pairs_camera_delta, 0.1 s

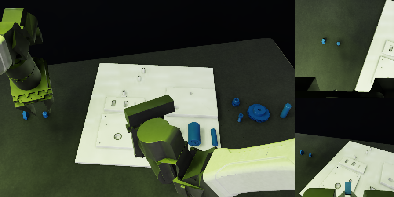R -23 75 732, -38 -49 79, 92 -30 25, 9. L -250 28 728, -7 35 94, 96 -22 15, 31. Camera 717, 0 -66 -75

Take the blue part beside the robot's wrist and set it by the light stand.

R: position x=-19 y=+11 z=-8 rotation rx=+0.4 ry=+0.7 rz=+1.2 grip=-9 | L: position x=+15 y=+9 z=-29 rotation rx=-4.9 ry=-2.1 rz=-3.6 grip=+1
